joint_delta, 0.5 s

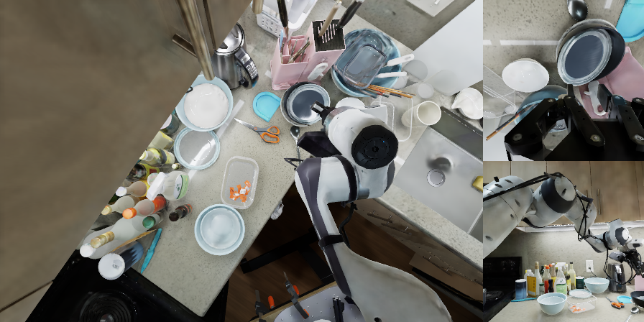R joints -12 39 -11 -77 -5 141 44, 774 -321 219, 32 -31 -89, 83 54 11, 34. Camera 718 3 861, 5 -3 -100, -44 -90 0

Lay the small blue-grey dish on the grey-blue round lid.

R470572516615520451470499
